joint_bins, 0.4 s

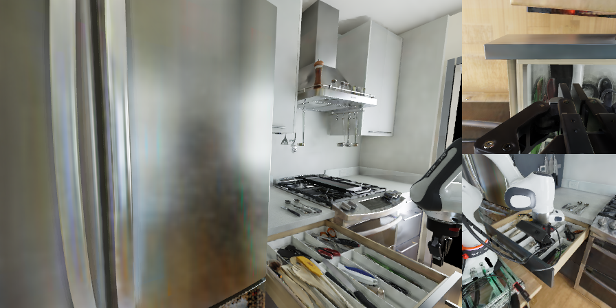R joints -41 -18 -2 -171 0 153 -47, 232 -218 7, -1 0 -100, -7 100 0, 9. Camera -52 720 450, 93 -35 -9, -35 -94 2

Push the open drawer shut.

113 125 115 123 116 130 112 6
